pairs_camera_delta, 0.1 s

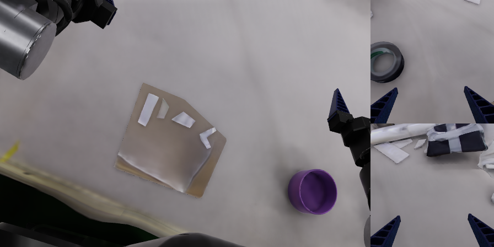R 321 -44 817, -1 -78 62, 92 23 30, 93. L -158 -223 675, 17 -47 87, 83 54 13, 92. Camera 840, 32 -15 -94

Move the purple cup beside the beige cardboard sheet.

R: position x=+3 y=+32 z=+12 rotation rx=-10.6 ry=-3.0 rz=-1.5 grip=-12 | L: position x=+15 y=+34 z=+17 rotation rx=-7.6 ry=-2.6 rz=-2.2 grip=-12
